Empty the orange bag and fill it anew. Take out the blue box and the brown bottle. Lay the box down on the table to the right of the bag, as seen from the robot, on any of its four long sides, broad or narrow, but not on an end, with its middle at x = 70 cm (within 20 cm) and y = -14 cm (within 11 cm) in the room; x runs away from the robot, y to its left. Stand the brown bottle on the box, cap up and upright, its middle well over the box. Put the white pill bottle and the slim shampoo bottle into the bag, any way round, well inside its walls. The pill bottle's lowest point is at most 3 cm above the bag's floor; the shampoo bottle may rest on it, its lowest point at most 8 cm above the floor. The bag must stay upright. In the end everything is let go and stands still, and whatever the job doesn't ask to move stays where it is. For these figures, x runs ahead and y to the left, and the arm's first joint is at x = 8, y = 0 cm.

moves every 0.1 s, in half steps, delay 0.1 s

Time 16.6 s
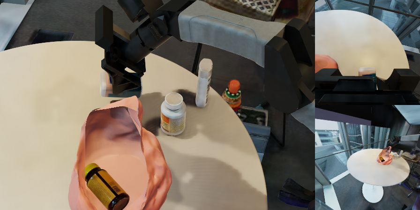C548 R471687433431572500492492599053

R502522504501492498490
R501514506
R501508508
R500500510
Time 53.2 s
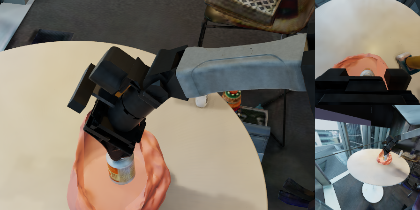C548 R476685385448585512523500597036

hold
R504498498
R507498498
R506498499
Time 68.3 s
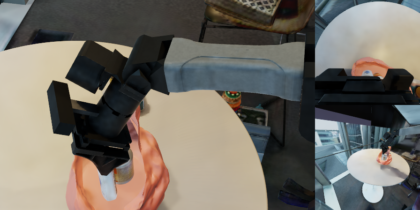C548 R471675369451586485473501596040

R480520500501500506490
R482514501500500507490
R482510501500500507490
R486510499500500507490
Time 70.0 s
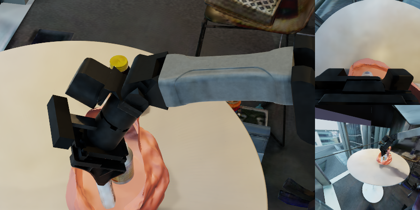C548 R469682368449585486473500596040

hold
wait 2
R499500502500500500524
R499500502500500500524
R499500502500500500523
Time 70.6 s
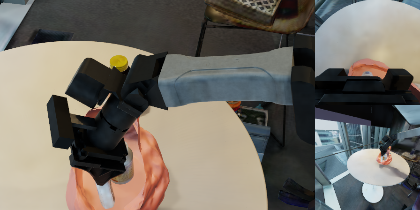C548 R468682369448585486473500596048

R500500500500500500506
R500496500
R500494500
R500494500
R501490498
R500484500
R503468500
R504452501
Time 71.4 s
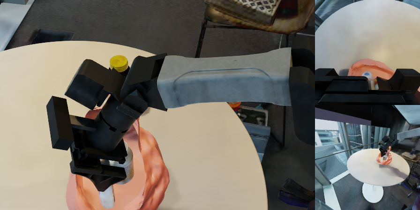C548 R468683369449585486473500596063

R519428504
R534414508
R562400511500498493500
R580378517500498493500
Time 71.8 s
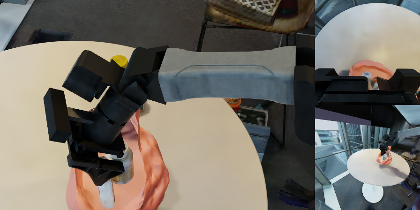C548 R468678369449585486473500596063

R594362528502498497510
R576378525503500502510
R580386523502498501509
R578410516501496498500
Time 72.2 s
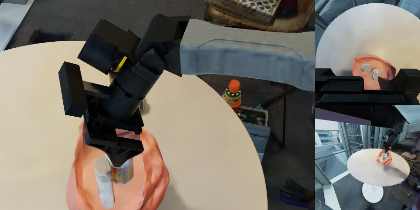C548 R477665373450586487475499597072

R585426513500496493500
R573434509499496494500
R562438504
R547448497
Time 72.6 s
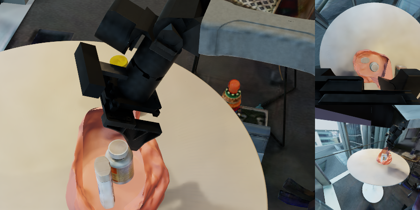C548 R485659376453587488475499597072

R534454495
R528458493
R526458495
R524458495
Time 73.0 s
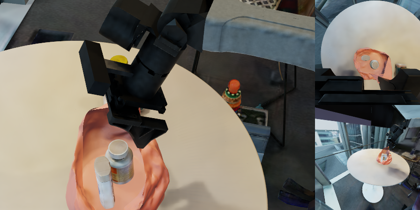C548 R487658376454588488474500597072

R524458495
R521460496
R514472495
R505488496
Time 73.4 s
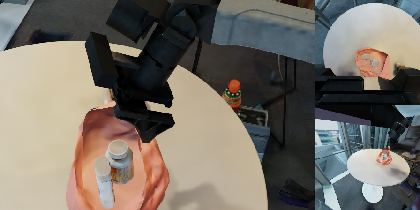C548 R489653376453587488473499596072

hold
R497508500
R494506501
R494506501
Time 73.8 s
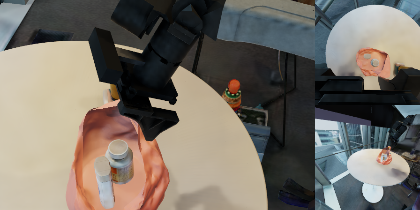C548 R490652375452587487473500596072

R494506501
R496508502
R496508502
R496508502
R496508502
R497510500
R497510500
R497510500
R497508500
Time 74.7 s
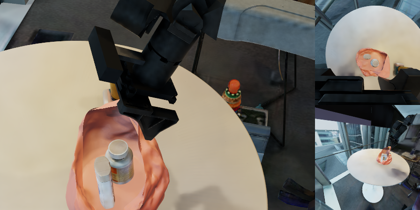C548 R490651375452587487473499596072

R497506500
hold
hold
hold
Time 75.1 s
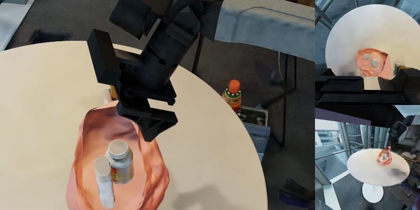C548 R490652375453587487473500596072

hold
hold
hold
hold
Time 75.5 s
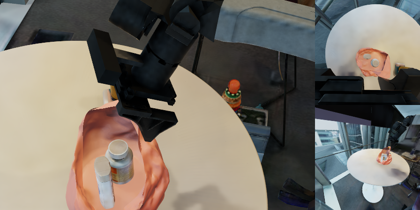C548 R490652375453587487473500596072

hold
hold
hold
hold
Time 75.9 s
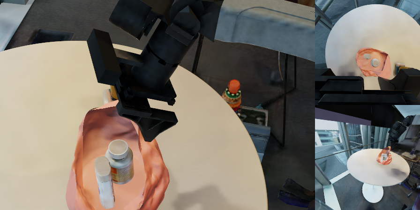C548 R490652375453587487473500596072

hold
hold
hold
hold
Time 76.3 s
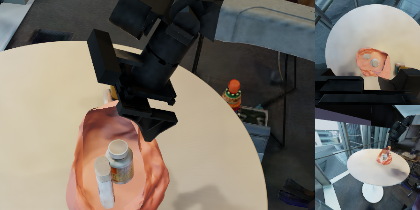C548 R490652375453587487473500596072

done
